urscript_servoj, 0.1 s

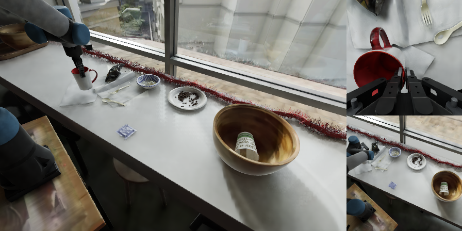R joints -149 -78 119 -133 -87 38, 344 377 145, 0 6 -100, -13 -99 -6, 5. Camera 145 -541 589, 51 54 -67, 74 -67 2
servoj([-2.6021, -1.3686, 2.0846, -2.3203, -1.5181, 0.6678])
rq_move(239)

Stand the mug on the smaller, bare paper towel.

servoj([-2.5358, -1.3825, 2.0946, -2.3226, -1.5128, 0.6010])
rq_move(254)
